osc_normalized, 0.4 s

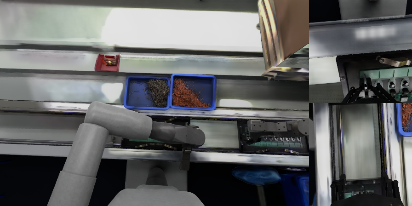R 298 -381 110, 0 48 -88, 100 1 0, 71. L 257 -114 9, 0 0 -100, -1 100 0, 5. Camera 217 8 917, 24 2 -97, 5 -100 -1

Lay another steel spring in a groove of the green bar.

[0.000, 0.000, 0.000, 0.000, 0.000, 0.000, -1.00, -0.001, 0.005, 0.022, 0.000, 0.000, 0.000, 0.90]
